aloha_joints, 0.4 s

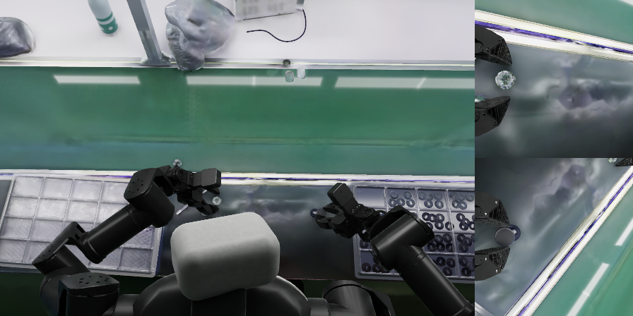R joints 30 -62 -12 -138 -41 58 18, 319 -271 35, 36 36 -86, 71 -71 0, 27. L joints -24 38 -47 -119 -15 54 -67, 358 52 11, 0 -50 -87, -100 0 1, 44. Camera 15 -37 1245, 37 2 -93, 2 -100 -1
[-0.415, 0.663, -0.823, -2.079, -0.254, 0.945, -1.171, 0.48, 0.530, -1.074, -0.205, -2.408, -0.709, 1.010, 0.310, 0.29]

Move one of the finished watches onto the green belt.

[-0.415, 0.663, -0.823, -2.079, -0.254, 0.945, -1.171, 0.48, 0.597, -1.076, -0.265, -2.422, -0.701, 0.997, 0.328, 0.18]
